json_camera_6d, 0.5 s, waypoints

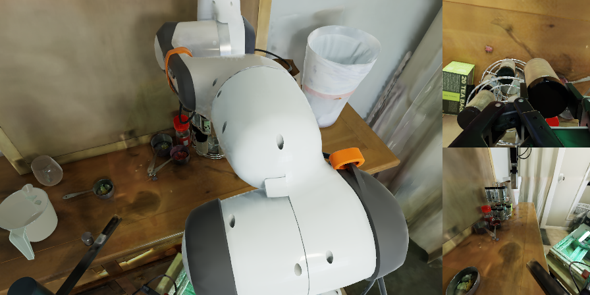R -10 -96 844, -2 61 79, -88 36 -30, 44. Camera 898, 2 -63 -78
{"arm": {"position": [-0.010, -0.096, 0.844], "rotation": [0.467, 0.708, -0.530, -0.884, 0.357, -0.302], "gripper": 0.044}}

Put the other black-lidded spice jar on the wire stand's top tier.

{"arm": {"position": [0.034, -0.126, 0.867], "rotation": [0.507, 0.694, -0.511, -0.861, 0.384, -0.333], "gripper": 0.026}}
